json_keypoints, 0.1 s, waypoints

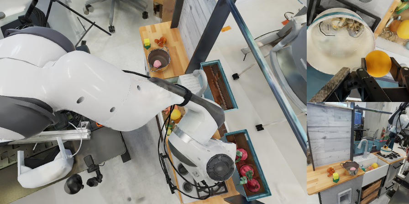R 666 -336 133, 23 22 -95, -31 94 14, 40. Camera 450 -341 883, 11 30 -95, 93 -35 0
{"arm": {"points": [638.3, -362.0, 246.9, 675.4, -363.7, 128.9, 656.5, -307.3, 137.4]}}

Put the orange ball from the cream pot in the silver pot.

{"arm": {"points": [630.8, -330.5, 257.2, 662.5, -313.3, 142.3, 657.0, -294.0, 145.5]}}
